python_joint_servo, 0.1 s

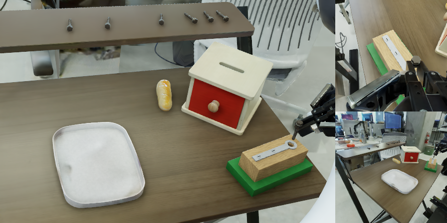R joints -17 52 -31 -85 59 90 29, 549 -255 104, 10 73 -68, 99 -13 0, 13. Camera -97 213 690, 74 -22 -63, -17 -98 15
arm.servo_j([-0.297, 0.908, -0.535, -1.491, 1.031, 1.578, 0.509])
arm.gripper.move(0.013)

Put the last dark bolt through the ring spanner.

arm.servo_j([-0.294, 0.916, -0.535, -1.494, 1.034, 1.587, 0.503])
arm.gripper.move(0.000)
